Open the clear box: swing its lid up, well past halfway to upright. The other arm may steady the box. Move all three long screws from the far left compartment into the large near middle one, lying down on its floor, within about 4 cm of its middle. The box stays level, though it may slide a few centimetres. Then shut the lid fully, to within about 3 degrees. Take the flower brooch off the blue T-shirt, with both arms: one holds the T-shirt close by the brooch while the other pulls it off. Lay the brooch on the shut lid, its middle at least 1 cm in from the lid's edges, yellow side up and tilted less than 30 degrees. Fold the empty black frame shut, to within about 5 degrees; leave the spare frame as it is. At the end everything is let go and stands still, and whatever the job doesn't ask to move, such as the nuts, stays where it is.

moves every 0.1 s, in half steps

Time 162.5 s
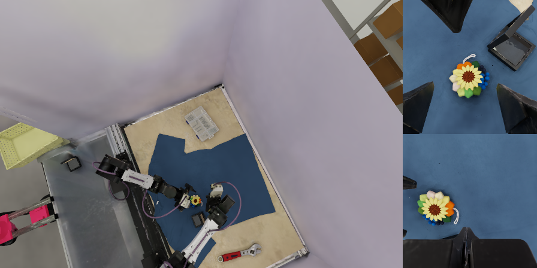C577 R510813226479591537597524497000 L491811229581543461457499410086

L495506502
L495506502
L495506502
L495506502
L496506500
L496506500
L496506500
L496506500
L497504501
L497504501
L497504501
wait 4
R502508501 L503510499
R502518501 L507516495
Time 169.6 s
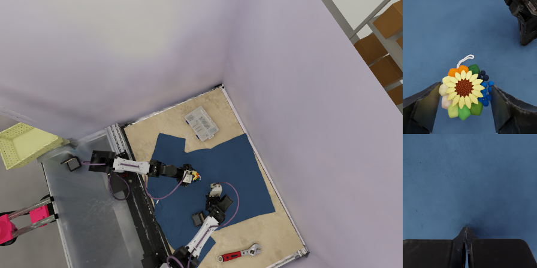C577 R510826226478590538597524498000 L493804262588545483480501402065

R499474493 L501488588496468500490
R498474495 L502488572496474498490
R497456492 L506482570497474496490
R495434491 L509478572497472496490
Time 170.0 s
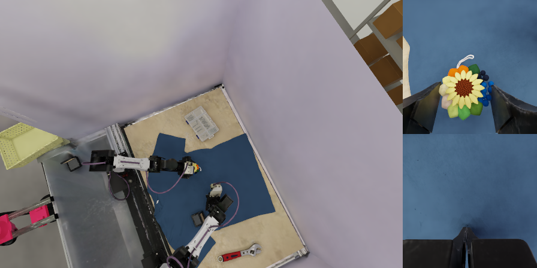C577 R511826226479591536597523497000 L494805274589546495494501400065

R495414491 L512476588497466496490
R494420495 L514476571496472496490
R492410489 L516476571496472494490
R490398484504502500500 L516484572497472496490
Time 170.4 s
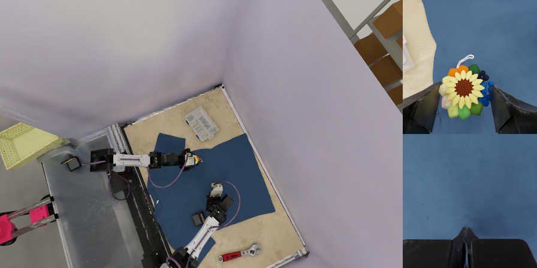C577 R511821225478591534597524496000 L495802286589545507508501400065

R491378482507502499500 L518486589496468498490
R494386486508502497500 L516488572496474498490
R495390482510508494500 L513488573496472498490
R495398475509516491500 L513488573496472498490
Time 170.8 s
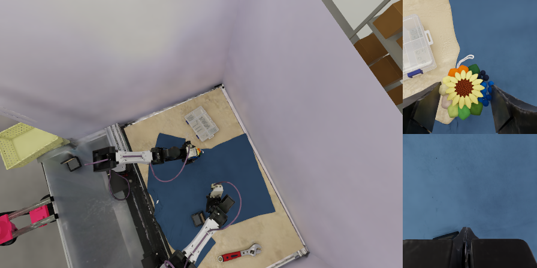C577 R511813225479591535597524496000 L497801297587545519521501402065

R494404468510522489500 L517488588496466498490
R493418470508518493500 L513488573498472499490
R494432471507524490500 L510492574498474499490
R500446473508528488500 L509494576498474499490
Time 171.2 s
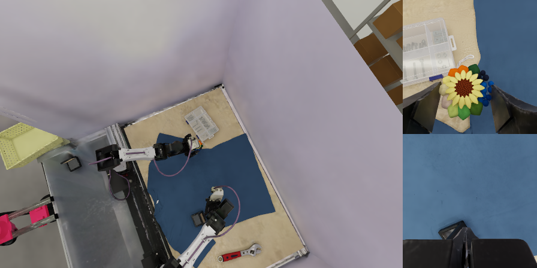C577 R510807221485592536597520488000 L499800308584545530534501406065

R497452465507534486500 L512492593496472498490
R503448477512528486500 L508494575496476498490
R507444481513530482500 L507496572496482498490
R512448481514534480500 L508500571498486499490
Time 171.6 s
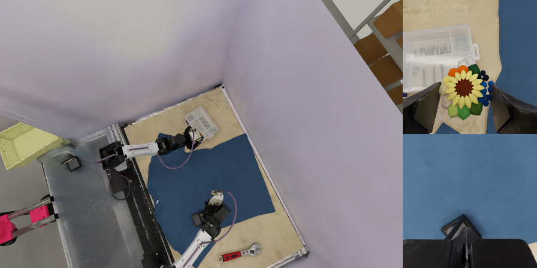C577 R509806217494593537596515476000 L500801321580545540544501410065

R507456472512536481500 L512502580499488497490
R507456472512538479500 L509506585499492497490
R512454477515538478500 L510506574
R512454481514536480500 L515500561
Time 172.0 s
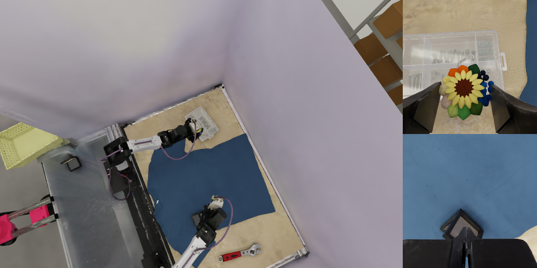C577 R509806212506593537592509461000 L499804334576547546551501414065

R512456486513530482500 L517492546501506494490
R511458487513528482500 L520488537501508494490
R507462486512526484500 L519486529502508492490
R504460487512524486500 L518486527502506492490
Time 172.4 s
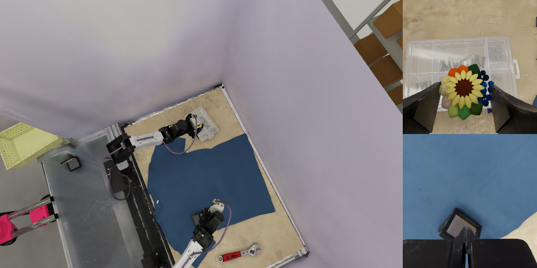C577 R510805210515592536587505451000 L500805340576547545551500414065

R504458491512520486500 L515488523501506494490
R504458493512518486500 L515486523504506493490
R502462492511514487500 L516484521504506493490
R499462488512518486500 L513484515504504493490
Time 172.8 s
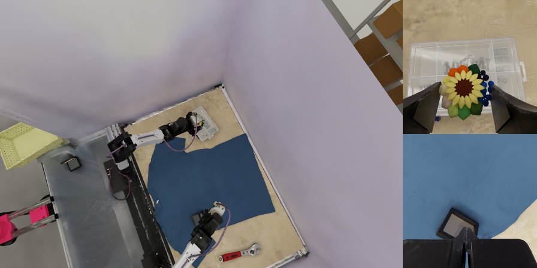C577 R510805208521591535583502444000 L500806343576548544551500414065

R500462487512522484500 L513484509504504493490
R499462488513518487500 L515482505502504492490
R501460498512512488500 L515480505502504492490
R503462504512506490500 L515480505502504492490
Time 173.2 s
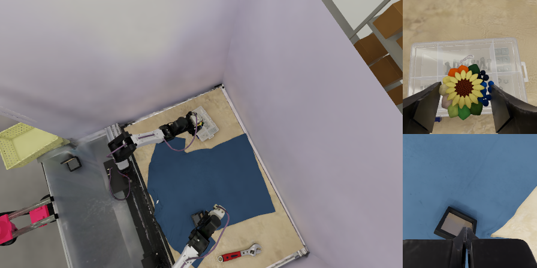C577 R510804206527590534579500438000 L500806343576548544550500414065

R501466503511504492500 L515480505504504493490
R498466504511502492500 L511484505504504493490
R498466504510502494500 L507488504503502495490
R498470504510502494500 L503494504
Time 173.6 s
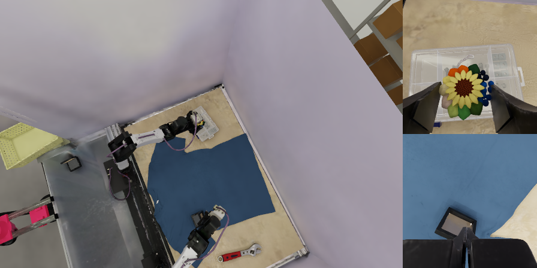C577 R511802207529589536578500438000 L502804344578545544549499413065

R499478502507502495500
R499492502
hold
R498506499
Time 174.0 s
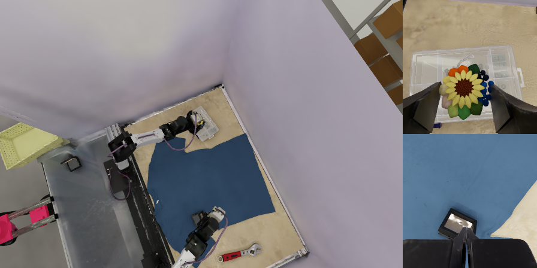C577 R511799207531587538578500437000 L502804344578544544549499413065

R498506499
R500504500
R500504500
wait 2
R496516500499498502500 L503510504
R491528500 L505516507
R480544499499496502500 L513530513
R475552501 L520536519
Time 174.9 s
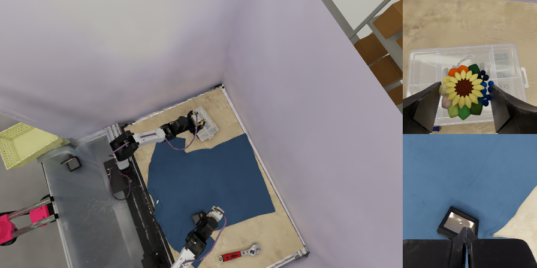C577 R508805206529588536578500438000 L503808345578546544549499413065

R464542496 L520532519
R460524491 L518528513
R458506490507500495500 L515516510
R462498490508500493500 L514508507
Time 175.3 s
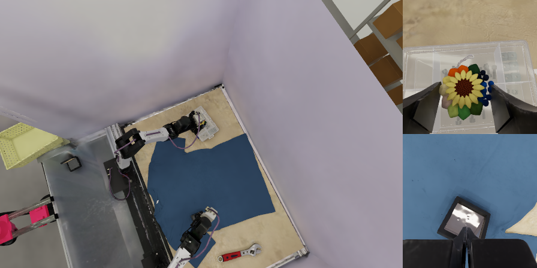C577 R500812204527589536580500439000 L505814347577546544550500413065

R468502493507502495500 L513500504
R473512491 L508498502
R477518493 L504498500
R481520493
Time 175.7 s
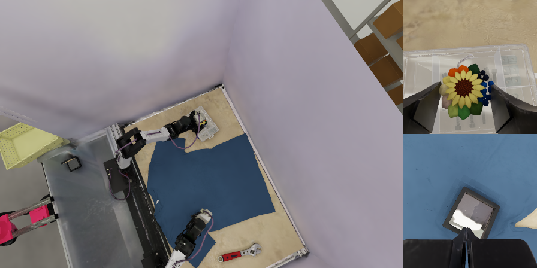C577 R495815202528589536580500439000 L506814347578545544550500413065

R490510497
R494508499504502496500
R496508503504502496500
R495512502
